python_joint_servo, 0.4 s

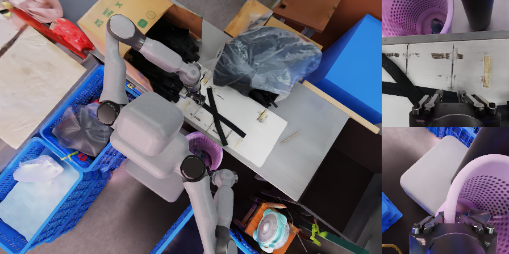R joints -153 40 66 137 -40 30 -51, 3 -252 -93, -14 37 -92, 76 63 14, 14. L joints 133 63 -88 -113 -5 -13 43, 324 -43 18, -10 -32 -94, -1 95 -32, 26. Camera -9 -201 1372, 14 10 -98, 56 -83 0
right.servo_j([-2.678, 0.706, 1.150, 2.397, -0.706, 0.517, -0.883])
right.gripper.move(0.014)
left.servo_j([2.324, 1.092, -1.543, -1.975, -0.094, -0.224, 0.759])
left.gripper.move(0.026)

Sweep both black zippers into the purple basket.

right.gripper.move(0.000)
left.servo_j([2.320, 1.121, -1.543, -1.888, -0.083, -0.258, 0.731])
left.gripper.move(0.027)
